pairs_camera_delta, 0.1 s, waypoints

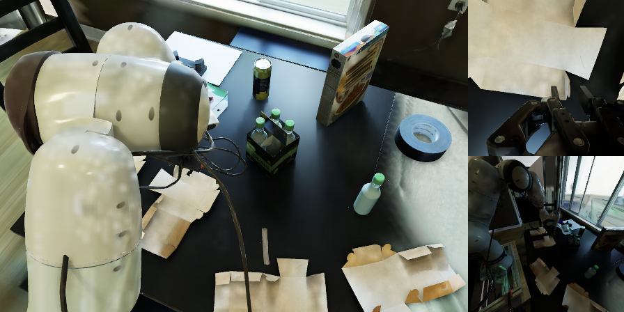R -165 19 1093, -21 52 82, -95 -31 -5, 33. Camera 955, 0 -58 -81

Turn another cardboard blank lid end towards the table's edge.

position x=+30 y=+1 z=-53 rotation rx=-0.3 ry=-1.0 rz=-0.4 grip=+1
